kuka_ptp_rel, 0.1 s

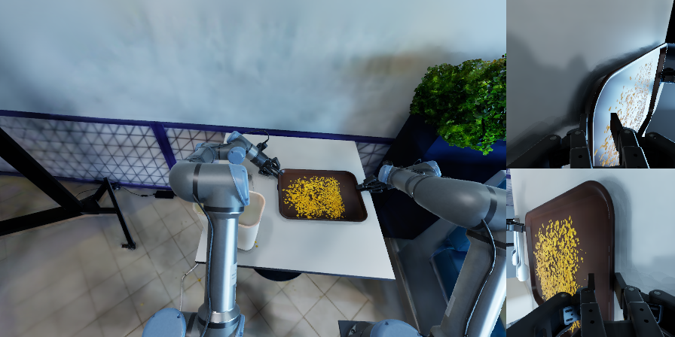R joints -108 -135 -86 -65 141 -24, 641 -434 771, 8 79 -61, 1 -61 -79, 24. L joints -90 -143 -69 -76 40 13, 710 -35 771, -20 -77 -61, 0 -62 78, 28. Camera -61 75 1702, 65 2 -76, 4 -100 1

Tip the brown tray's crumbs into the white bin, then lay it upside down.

R: PTP_REL {A1 -0.22, A2 -0.08, A3 0.26, A4 -0.42, A5 -0.17, A6 -0.42}
R: GRIP(0.3)
L: PTP_REL {A1 0.21, A2 0.10, A3 -0.23, A4 0.25, A5 0.15, A6 -0.14}
L: GRIP(0.4)
